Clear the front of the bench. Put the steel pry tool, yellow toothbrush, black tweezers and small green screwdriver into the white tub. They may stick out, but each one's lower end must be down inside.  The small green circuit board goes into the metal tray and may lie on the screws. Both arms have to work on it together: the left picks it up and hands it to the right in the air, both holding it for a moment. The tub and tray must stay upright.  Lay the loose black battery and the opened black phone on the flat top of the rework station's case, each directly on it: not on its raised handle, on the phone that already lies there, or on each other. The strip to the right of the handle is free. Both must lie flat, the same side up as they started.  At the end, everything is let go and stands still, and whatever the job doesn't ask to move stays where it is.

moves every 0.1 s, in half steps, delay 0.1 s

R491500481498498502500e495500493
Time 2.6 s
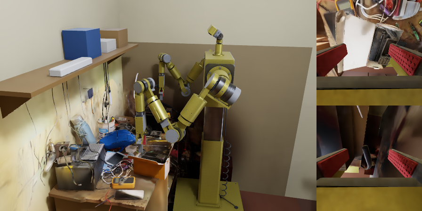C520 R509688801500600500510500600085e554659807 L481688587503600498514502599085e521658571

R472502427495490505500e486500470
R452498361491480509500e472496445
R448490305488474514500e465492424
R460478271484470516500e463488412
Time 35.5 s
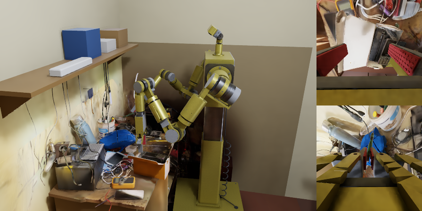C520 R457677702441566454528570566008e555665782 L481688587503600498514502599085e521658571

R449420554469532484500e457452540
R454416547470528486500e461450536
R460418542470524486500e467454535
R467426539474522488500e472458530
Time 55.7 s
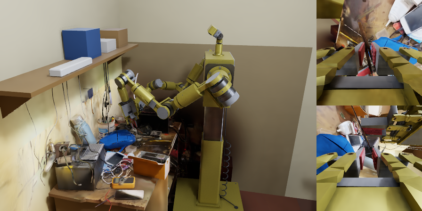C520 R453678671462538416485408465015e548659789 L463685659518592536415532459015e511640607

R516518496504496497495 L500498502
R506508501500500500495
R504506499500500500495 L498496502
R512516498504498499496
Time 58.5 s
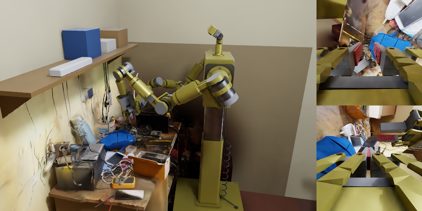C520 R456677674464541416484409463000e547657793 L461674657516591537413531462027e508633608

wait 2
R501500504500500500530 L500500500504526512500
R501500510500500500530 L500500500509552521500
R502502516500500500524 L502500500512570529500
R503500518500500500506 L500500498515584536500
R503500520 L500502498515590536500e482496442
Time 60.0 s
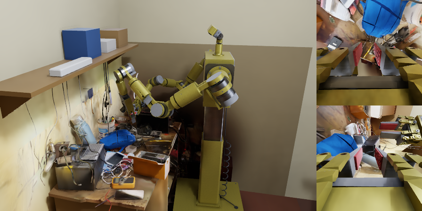C520 R457676682463541416484409463030e549657799 L461674656516591537451475583027e503631591

R501500508 L500500500506538515500
R501502508 L500502500506536515500
R501500508 L500500500506538517500
R501500508 L500500498506534513500
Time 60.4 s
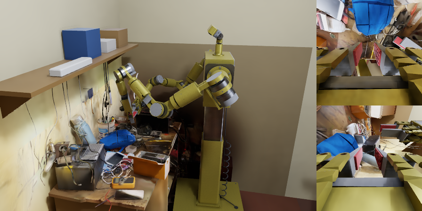C520 R457676684463541416484409463030e550657801 L461674657516591537486465593027e502630589

R501500508 L500500500506532513500
R501500506 L500500500504528512500
R501500504 L502500500503524510500
R501500504 L500500500503522510500
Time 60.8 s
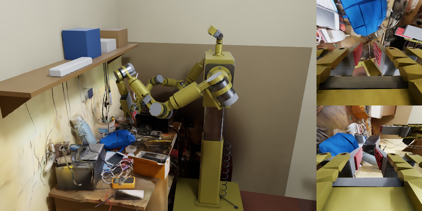C520 R457676685463541416484409463030e550657802 L461674656516591537513461591027e502629587

R501500506 L500500500503522510500
R501500506 L500500500503522508500
R501502504 L500500498503520508500
R501502504 L500500498503520510500
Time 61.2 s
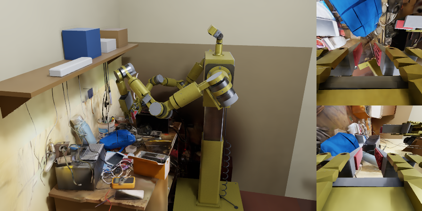C520 R457676687463541416484409463030e550657803 L461674656516592537533460585027e501628586

R501500504 L500500500505522509500
R501500506 L500500500505522507500
R501500506 L500502500503520508500
R501500504 L500502500503520508500
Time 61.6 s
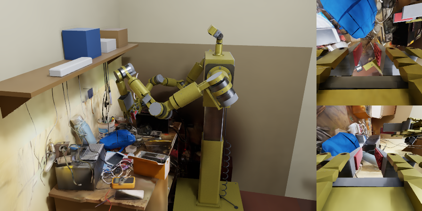C520 R457676688463541416484409463030e551658804 L461674656516591537550460577027e501628585

R501500504 L500500500503522510500
L500498500503516508500
L500500500500506502500
hold
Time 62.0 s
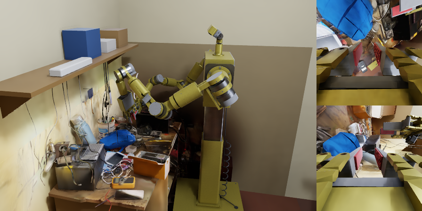C520 R457676688463541416484409463030e551657804 L461674656516591537561461569027e501628584

hold
hold
hold
L505520503496502503500e503510506
L514570512487510506500e512530525
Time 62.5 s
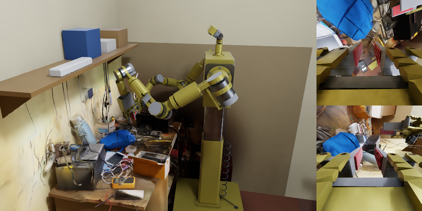C520 R457676688463541416484409463030e551657804 L461675656516592536562462569027e501629585

L531628522477522507500e523550549
L549660531471534512500e536566566
L560664542470542518500e549574574
L570650551473546520500e557572575
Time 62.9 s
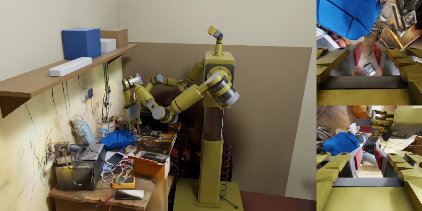C520 R457676688463541416484409463030e551658804 L467702661512598516577481560027e507639595

L568620555478544519500e558560570
L556584551486538516500e550546555
L533544534493524509500e531524534
L516516514496508503500e512508514
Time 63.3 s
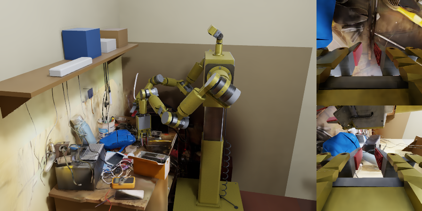C520 R457676688463541416484409463030e551658804 L479724671501600500593499536027e517650608

L504504501
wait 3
L500502500
L500506500
L500508500
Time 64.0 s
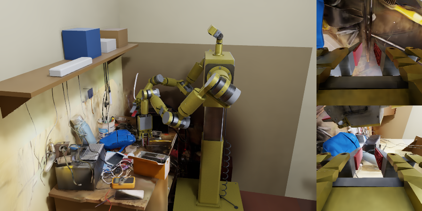C520 R457676688463541416484409463030e551658804 L480726672500600499594500534027e518651609

L500506500
L500506500
L500506500
L500506498
